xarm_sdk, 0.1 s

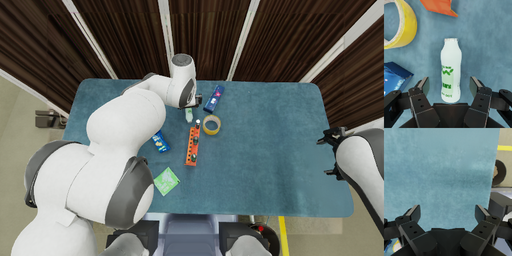R 352 -435 300, 0 0 -100, -100 -3 0, 85. L 646 9 60, -3 -5 -100, -12 99 -5, 62. Camera 242 -18 848, 34 1 -94, 2 -100 0
right.set_servo_cartesian([351.8, -435.4, 299.8, 179.9, -0.2, -88.4])
right.set_gripper_position(849)
left.set_servo_cartesian([645.9, 8.8, 60.1, -177.3, -1.8, -172.9])
left.set_gripper_position(625)

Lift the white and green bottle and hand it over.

right.set_servo_cartesian([351.9, -435.3, 299.8, 179.9, -0.2, -88.4])
left.set_servo_cartesian([665.0, 7.6, 65.0, -180.1, -0.4, -173.7])
